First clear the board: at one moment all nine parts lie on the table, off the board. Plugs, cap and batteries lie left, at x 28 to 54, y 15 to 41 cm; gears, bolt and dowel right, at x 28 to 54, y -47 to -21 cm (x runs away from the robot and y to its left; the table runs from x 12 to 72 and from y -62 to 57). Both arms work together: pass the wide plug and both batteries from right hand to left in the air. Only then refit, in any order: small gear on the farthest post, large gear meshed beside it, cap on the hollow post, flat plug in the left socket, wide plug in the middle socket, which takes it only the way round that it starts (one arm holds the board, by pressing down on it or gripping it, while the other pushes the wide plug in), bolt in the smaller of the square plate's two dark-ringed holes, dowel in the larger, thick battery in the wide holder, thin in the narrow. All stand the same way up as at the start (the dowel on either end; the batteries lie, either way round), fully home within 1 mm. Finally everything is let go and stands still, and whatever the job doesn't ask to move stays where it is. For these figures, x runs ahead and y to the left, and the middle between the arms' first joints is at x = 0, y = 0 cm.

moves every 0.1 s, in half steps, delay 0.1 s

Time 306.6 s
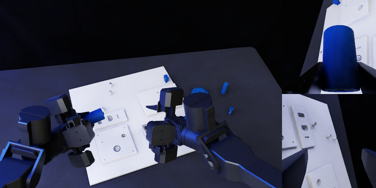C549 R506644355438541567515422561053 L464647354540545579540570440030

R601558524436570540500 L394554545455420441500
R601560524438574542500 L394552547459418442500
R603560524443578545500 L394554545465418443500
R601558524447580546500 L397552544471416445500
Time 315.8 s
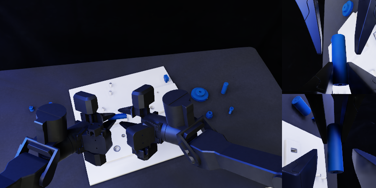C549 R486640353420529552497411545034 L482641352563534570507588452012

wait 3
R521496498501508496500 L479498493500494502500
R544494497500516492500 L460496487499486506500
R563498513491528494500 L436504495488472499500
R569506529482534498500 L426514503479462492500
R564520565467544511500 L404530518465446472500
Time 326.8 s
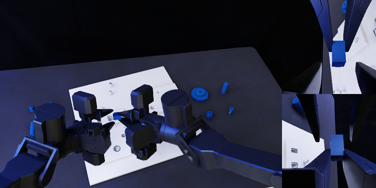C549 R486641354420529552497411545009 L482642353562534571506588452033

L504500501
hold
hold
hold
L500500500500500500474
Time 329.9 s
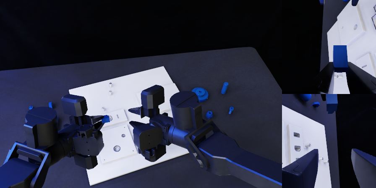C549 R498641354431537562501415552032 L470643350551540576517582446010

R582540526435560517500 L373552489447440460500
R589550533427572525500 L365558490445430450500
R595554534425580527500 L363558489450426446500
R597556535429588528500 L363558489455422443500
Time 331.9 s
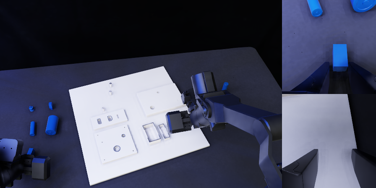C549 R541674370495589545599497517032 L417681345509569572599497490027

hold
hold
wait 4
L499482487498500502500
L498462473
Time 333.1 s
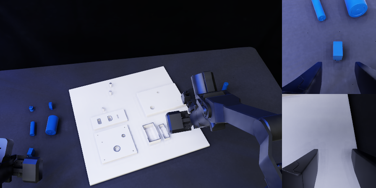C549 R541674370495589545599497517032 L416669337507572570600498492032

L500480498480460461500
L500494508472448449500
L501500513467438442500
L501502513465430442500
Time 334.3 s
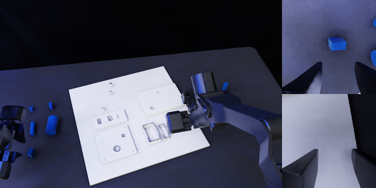C549 R541674370495589545599497517032 L416665344512597521491480598032

L501500515465416493500
L501500515464416496500
L501500515465416503500
L501500515466416505500
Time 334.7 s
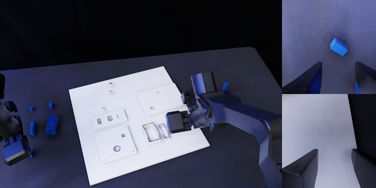C549 R541674370495589545599497517032 L416665347508600504443502582032

L501500513469418512500
L499500512470416518500
L502500511473424521500
L500504510477434522500
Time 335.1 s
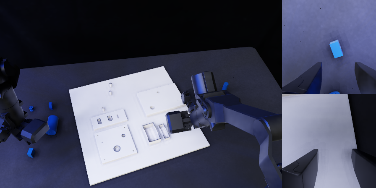C549 R541674370495589545599497517032 L416665350501599484407507537032

L501508506485458515500
L500512502492474510500
L500510500497488503500
L500504500
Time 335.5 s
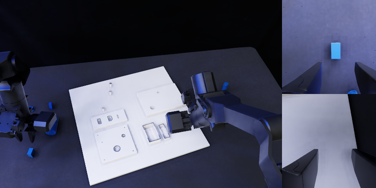C549 R541674370495589545599497517032 L415667350496596474400499509032

hold
hold
hold
L499518494498504500500
L500538490
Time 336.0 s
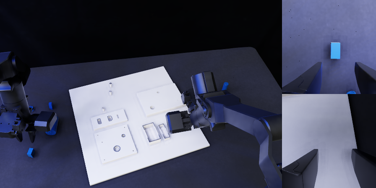C549 R541674370495589545599497517032 L416668350497596473400499509032

L499550485498504502500
L499554487500504500500
L498542489
L499530494
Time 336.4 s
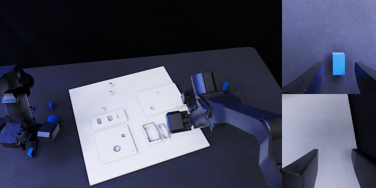C549 R541674370495589545599497517032 L415677348496596473401499512032

L498514498
L500506498
hold
hold
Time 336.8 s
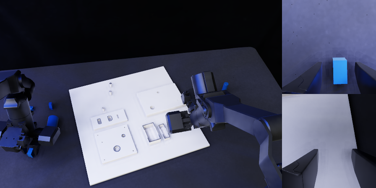C549 R541674370495589545599497517032 L415680347496596473401499513032

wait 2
R500518500 L500500500500500502474
R500534502 L500500500500500500474
R500538500 L500500500500500500487
R500528502
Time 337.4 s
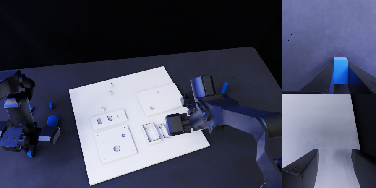C549 R541678370495589545598497517032 L415680347496596473401499512009

R499522496
R502518492496500499500
R503518486492500498500 L500488500
R503520484490500498500 L500474500
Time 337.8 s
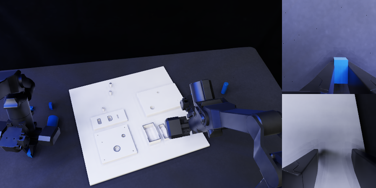C549 R541681370495589545598497517032 L415679347496596473401499512009

R504524480490500498500 L502448500
R505526477488500498500 L502432498500502498491
R504522480490500498500 L513438505503520497491
R503518484494500499500 L525452509505534495491
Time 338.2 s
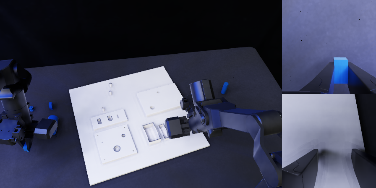C549 R541681370495589545598497517032 L416668347496596473401500516009

R503516486494500499500 L543472519508562493491
R503514486494500499500 L555486528510582492491
R503514486494500499500 L566494535510600492491
R503514486492500498500 L572498536509606494491
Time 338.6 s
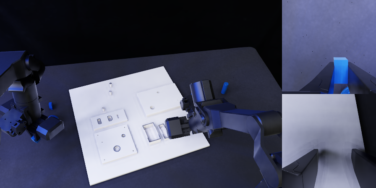C549 R541681370495589546598497517032 L425664352491598482418503557009

R503514486492500498500 L576498537511608496491
R503514486494500499500 L576498537511608498491
R503514486 L576498537508608500491
R503514486494500499500 L576498537507606504491
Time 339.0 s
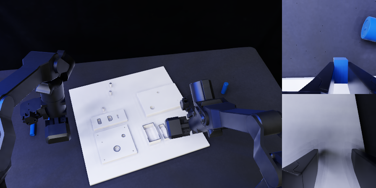C549 R541681370495589546598497517032 L443664360487599499488500599009

R503514486494500499500 L576496539509604506491
R503514486494500499500 L576496539509602508491
R503516486492500498500 L576498537508600512491
R503516484492500498500 L578498537509600514491
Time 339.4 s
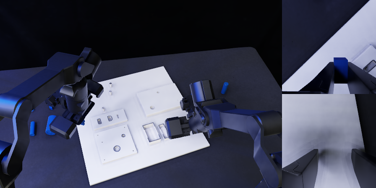C549 R541681370495589546598497517032 L457664366489599512550496587009

R503514486494500499500 L570498535509588514491
R503514486494500499500 L561502529510576512491
R503514486494500499500 L543522521508552510491
R503516486492500498500 L530540514505536507491
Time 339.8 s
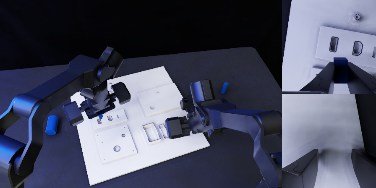C549 R541681370495589546598497517032 L471665372492596525592497540009

R503516486492500498500 L514544509501518504491
R503514486494500499500 L505540503
R503514486 L502522500
R503514486494500499500 L500510500
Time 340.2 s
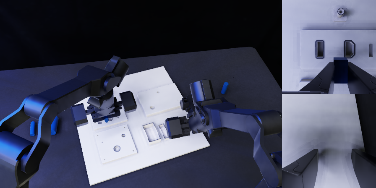C549 R541681370495589545598497517032 L473673373492596526594499533009

R503516486494500499500
R503516486494500499500
R503514486494500499500
R503514484492500498500
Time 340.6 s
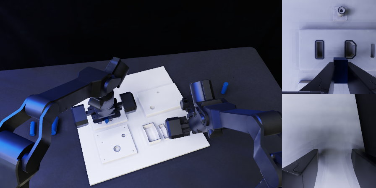C549 R541681370495589546598497517032 L473673373492596526594499533009

R503514486492500498500
R503514486494500499500
R503514486
R503514486494500499500
R503514486494500499500
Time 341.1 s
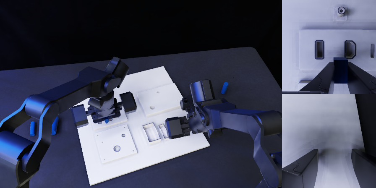C549 R541681370495589546598497517032 L473673373492596526594498533009

R503514486494500499500
R503516486492500498500
R503516486492500498500 L507502514
R503514486494500499500 L514504530
R503514486494500499500 L513508527
R503516486494500499500 L509510516
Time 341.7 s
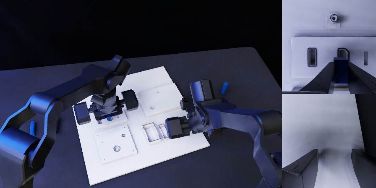C549 R541681370495589546598497517032 L475674377492596526594498533009

R503514486494500499500 L504514509
R503516484492500498500 L503516505
R503516486492500498500 L502518500
R502514488494500499500 L500520498
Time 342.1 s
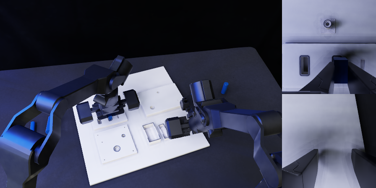C549 R541681370495589546598497517032 L475677378492596526594499533009

R503514486494500499500 L500512498
R503514486494500499500
R503516486494500499500
R503514486494500499500
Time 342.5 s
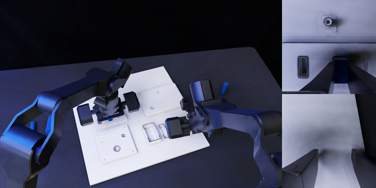C549 R541681370495589546598497517032 L475678378492596526594498533009

R503516484492500498500
R503514486494500499500
R503514486494500499500
R503514486494500499500
R503514486492500498500
R503514486492500498500
R502514488494500499500
R502514488
R503514486494500499500
R503514486494500499500
R503516486494500499500
R503516486494500499500
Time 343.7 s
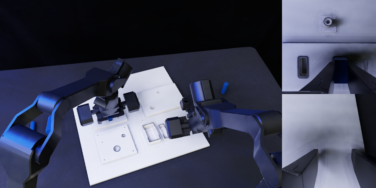C549 R541681370495589546598497517032 L475678378492596526594498533009

R503516484492500498500
R503514484492500498500
R503514486494500499500 L500498502500500502515
R503514486494500499500 L499494506502500500515
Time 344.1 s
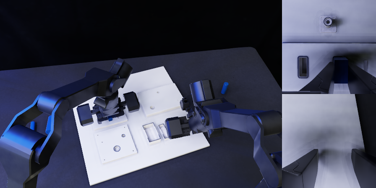C549 R541681370495589546598497517032 L475678378492596526594499533010

R503516486492500498500 L501494504502500500514
R503514486494500499500 L500494502
R503514486494500499500 L501474496
R503516486494500499500 L502456492
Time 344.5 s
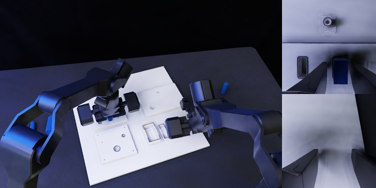C549 R541681370495589546598497517032 L475678378492596526594499533023

R501504494496500499500 L491436492502502498500
R500492500500500500500 L479430492
R500464498 L444450504503506497500
R502444492 L416474519505510497500
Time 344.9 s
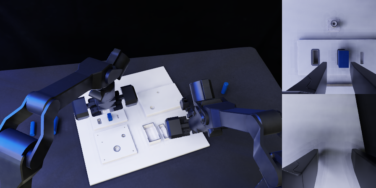C549 R541681368495590543598497518032 L471666377493596527595498532023

R522426505510508502500 L386492529506514499500
R541422519524514503500 L374494535510516502500
R573448530538526504500 L368494535512518502500
R596470541550532505500 L365494537513518505500
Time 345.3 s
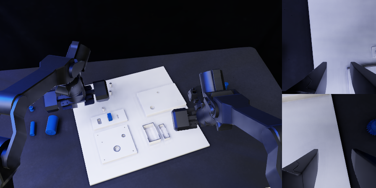C549 R548668371498584554600497508032 L446666383497595532598496521023

R574500536538526502500 L379494532513516507500
R540514531522514501500 L389496530513514507500
R513516517508504500500 L426504523509510506500
R505506505 L453508519505506503500
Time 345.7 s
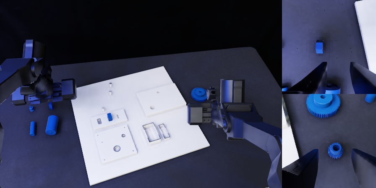C549 R559669377505572570600498495032 L425666389498592540599497511023

L483504511
L495498505
L498496502
L502496502
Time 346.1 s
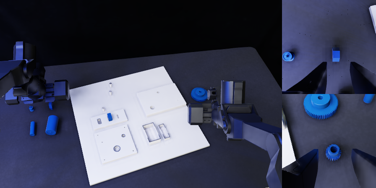C549 R559669377505572569600498495032 L423668390498592540599498510023

hold
hold
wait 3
R502518511500500500504 L499518506500500500509
R504532521 L499536512500500500509
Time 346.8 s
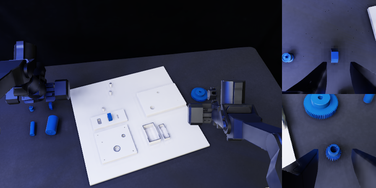C549 R559670378505572569600498495032 L423668390498591541600498510028

R503544525 L497550516
R502544527 L499556516500498500500
R500536520 L499544512
R501524516 L498532508
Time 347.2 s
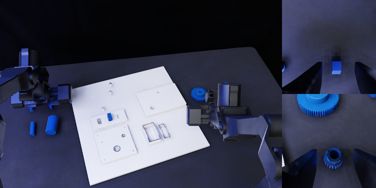C549 R559679382505572569600498495035 L423678393498591541599498511032

R500510510 L501514504
R501502504 L500506500
hold
hold
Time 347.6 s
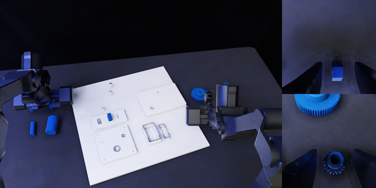C549 R559680383505572570600498495035 L423679394498591541599498511032

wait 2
L500502500500500502468
L500502500500500500468
L500500500500500500483
L500498500500500500494
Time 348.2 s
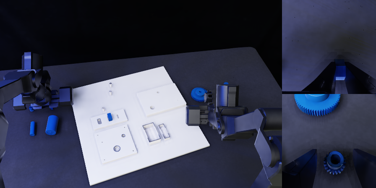C549 R559680383505572570600498495035 L422680393497591541599498511007

L500498500500500500494
L500500502500500500494
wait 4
L500482500
L500462500
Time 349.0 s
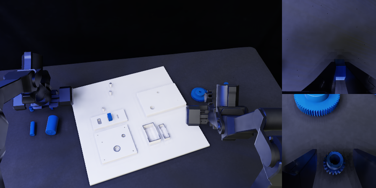C549 R559680383505572570600498495035 L422679394497591540599498511007

L505436495
L510420492500498498494
L544438475498490498494
L572464458497484497494
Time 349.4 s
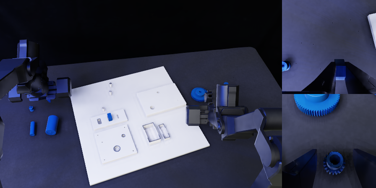C549 R559680383505572570600498495035 L425665392497591540599497513007

L607490441496482499494
L621500432496480499494
L626502429500480500494
L623504430502482500494
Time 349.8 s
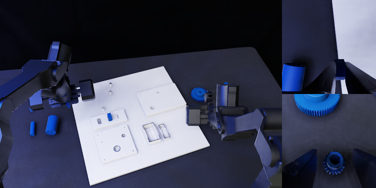C549 R559680383505572570600498495035 L449664379492592537596498526007

L595520447504486501494
L572534460504492499494
L535546481
L514548493
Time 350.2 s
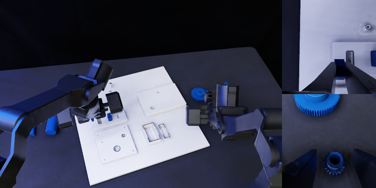C549 R559680383505572570600498495035 L463668371489591539595498532007

L500530498
L500510498
L500500500
hold
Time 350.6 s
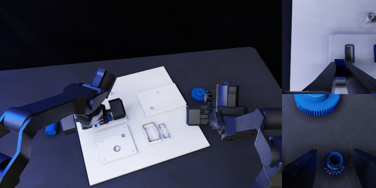C549 R559680383505572570600498495035 L464673371488591539595498532007

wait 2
L507504514
L516506530500498500494
L513508527
L507512516
L503516507
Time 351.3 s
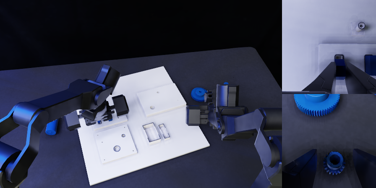C549 R559680383505572570600498495035 L466675375488591539594498533007

L501518504
L500518500
L498520498498500500494
L499516496
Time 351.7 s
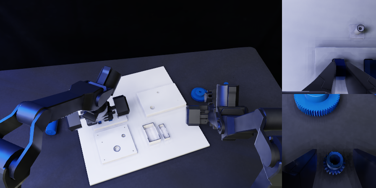C549 R559680383505572570600498495035 L466676376488591541594497533007

L497514495
L499512496
L499512496
L499512496
L499512496
L499512496
L499512496
L499512496
L499512496
L499512496
L499512496
L499512496
L497502497
L495492497498502502494
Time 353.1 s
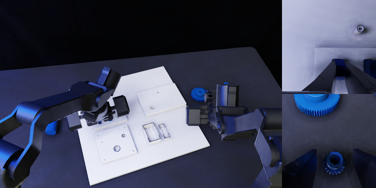C549 R559680383505572570600498495035 L466676376488591541594497533007

L499496496
L503502495
L502502498
L502502498
